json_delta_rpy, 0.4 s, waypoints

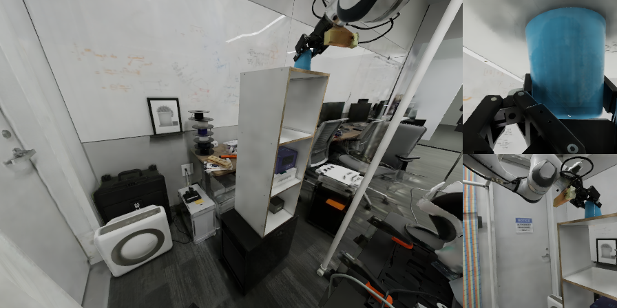R 669 -155 352, 75 -20 -63, 24 97 -3, 66. Camera 171 515 218, 78 -49 -40, -52 -85 3

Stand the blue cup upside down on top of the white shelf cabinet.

{"arm": {"position": {"x": 2.1, "y": 8.8, "z": -3.1}, "rotation": {"roll": 1.2, "pitch": -1.0, "yaw": 0.5}, "grip": 0.29}}
